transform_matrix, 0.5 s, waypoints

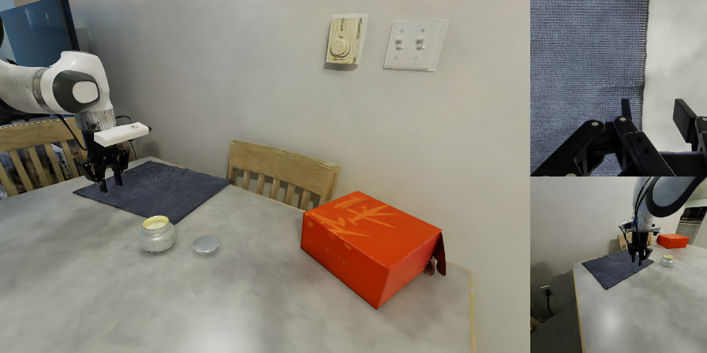R 646 311 76, 0 0 -100, -98 -18 0, 43. Camera 339 -434 419, 75 51 -41, 57 -82 2
matrix: 0.178 -0.984 0.000 0.646 -0.984 -0.178 -0.001 0.311 0.001 0.001 -1.000 0.076; gripper: 0.043

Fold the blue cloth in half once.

matrix: 0.189 -0.982 0.003 0.647 -0.982 -0.189 0.002 0.311 -0.002 -0.003 -1.000 0.009
